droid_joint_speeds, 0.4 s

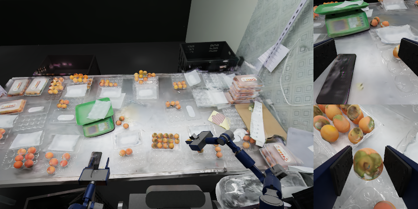R joints -49 53 46 -92 58 62 -9, 543 -208 98, 45 43 -78, 70 -72 1, 41. L joints -43 -88 108 -145 33 33 -20, 386 399 136, 93 0 -37, -1 -100 -4, 86. Camera -60 57 1200, 66 -2 -76, -2 -100 1

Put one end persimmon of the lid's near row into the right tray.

[0.08, -0.16, 0.06, 0.06, 0.25, 0.13, -0.23, 0.59, 0.00, 0.00, 0.00, 0.00, 0.00, 0.00, 0.00, 0.00]
